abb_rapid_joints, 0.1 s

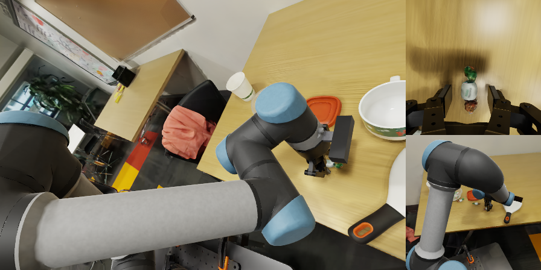R joints -232 -59 110 -141 -90 46, 455 -364 28, 0 0 -100, -99 14 0, 42. Camera 241 -516 585, 36 71 -60, 27 -70 -67
MoveAbsJ [-231.9,-59.1,109.9,-141.3,-90.1,45.8], vmax, fine, tool0;
g_MoveTo 42.5;

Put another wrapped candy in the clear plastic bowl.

MoveAbsJ [-231.9,-58.7,109.9,-141.4,-90.1,45.8], vmax, fine, tool0;
g_MoveTo 41.6;
